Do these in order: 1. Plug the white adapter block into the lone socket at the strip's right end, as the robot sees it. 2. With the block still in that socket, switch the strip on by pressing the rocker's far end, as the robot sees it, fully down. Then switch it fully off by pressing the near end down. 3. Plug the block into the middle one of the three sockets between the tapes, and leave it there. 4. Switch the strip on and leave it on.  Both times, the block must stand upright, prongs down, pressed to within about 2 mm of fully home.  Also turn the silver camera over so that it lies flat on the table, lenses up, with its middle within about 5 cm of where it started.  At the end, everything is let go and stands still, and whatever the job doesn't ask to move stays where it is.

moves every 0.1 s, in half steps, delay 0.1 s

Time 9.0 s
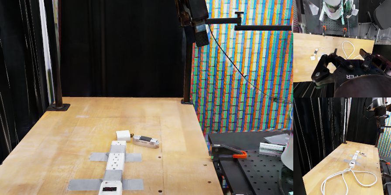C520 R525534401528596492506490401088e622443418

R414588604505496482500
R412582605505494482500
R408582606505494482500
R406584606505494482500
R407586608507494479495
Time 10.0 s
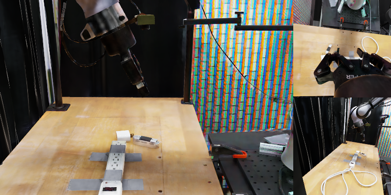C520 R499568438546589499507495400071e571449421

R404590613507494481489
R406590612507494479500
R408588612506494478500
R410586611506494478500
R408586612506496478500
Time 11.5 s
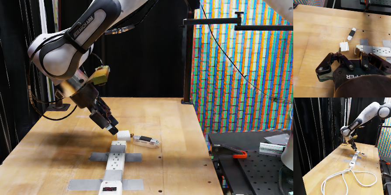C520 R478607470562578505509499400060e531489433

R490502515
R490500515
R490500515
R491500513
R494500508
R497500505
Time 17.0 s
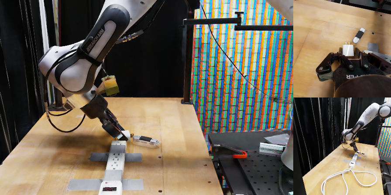C520 R484615473560579513521500402053e532488432

R498502501500500500460
R498502501500500500460
R498502501500500500460
R498502501500500500460
hold
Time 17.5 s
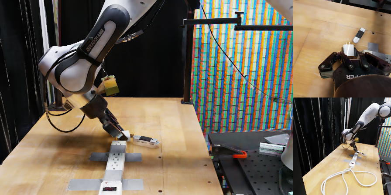C520 R484615473560579513521500402042e532487431

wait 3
R499460498511506503490
R501420496521512509490
R502392485543526521490
R509374473560540531490
R520382459571548541490
R532398450573552549490
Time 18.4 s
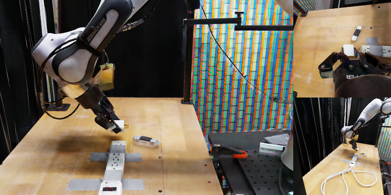C520 R479604473554580524506525403042e535481426

R540426450571554555490
R546448454568554558490
R547466458563554564490
R545476461560554567490
R543482461555554572490
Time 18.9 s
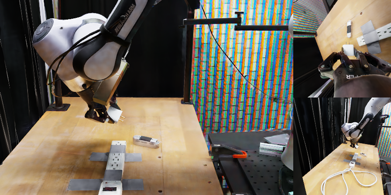C520 R477593465537579549460561432042e545467411

R541484462549552576490
R541488460545550581490
R541490460541548584490
R541494460536546588490
R541498462530544589490
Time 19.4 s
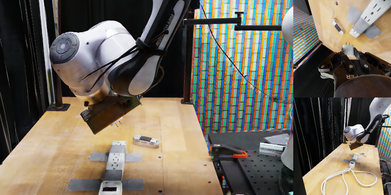C520 R477592459516570569415545474042e551463400

R541516466524538582490
R542534470519534571490
R539544483510522545490
R534546497504514524490
R529540507500506508490
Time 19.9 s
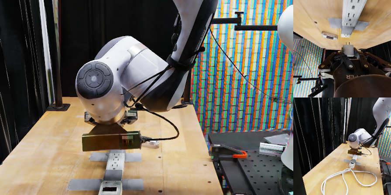C520 R479595452500561579400503498042e554464389

R526532512
R521522509
R521516507
R518512505
R518512504
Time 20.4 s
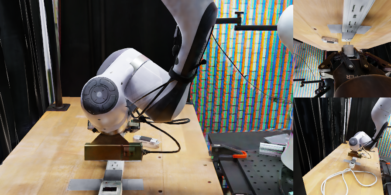C520 R480600453500559580400499500042e552468386

R518510504
R518508504
R518506504
R519506503
R519504503
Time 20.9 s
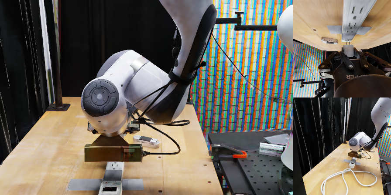C520 R480601453499560580400499500042e551468386

R520504505
R516502504
R511498501
R506496498
R503494495
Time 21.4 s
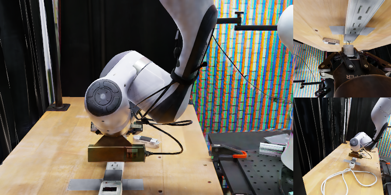C520 R482602454500560580400500500042e551468386

R501494496
R501496498
hold
hold
hold
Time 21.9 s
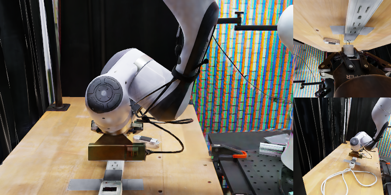C520 R482601453500561579400500500042e552467387

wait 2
R498500501
R496502501
R495502503
R493502504
R490502503
R488502503
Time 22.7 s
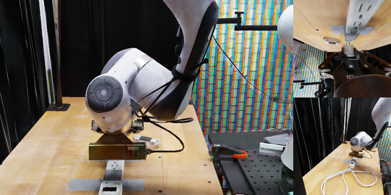C520 R482601454500561579400501500042e552467387

R488504501
R487504499
R487506499
R487506499
R487508499
R487508497
R487510497
R487510497
R487512497
R487512497
R487514499
R487514499
R487514499
R487514499
R487516497
R485514500
R487512499
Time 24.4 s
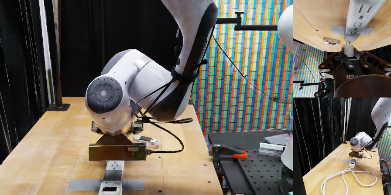C520 R482603454500562579400501500042e551468387

R489508499
R489508499
R491506498
R491506498
R493508498
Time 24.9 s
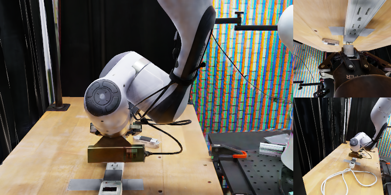C520 R481603454500561579400501499042e551469386

R493508498
R493508498
R493508498
R493508498
R498508499
R499504498
hold
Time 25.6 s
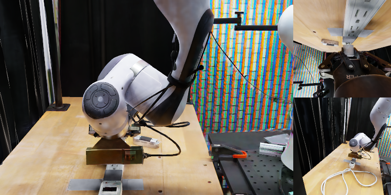C520 R480604454500561579400501499042e550470386

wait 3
R499512498
R502522499
R504528499
R503536497
R503538497
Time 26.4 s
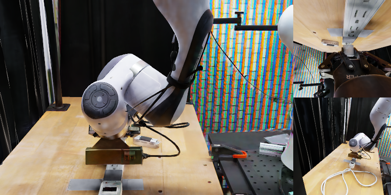C520 R480604454500561579400501500042e549470386

R503540497
R505542497
R505542497
R505538497
R505536497
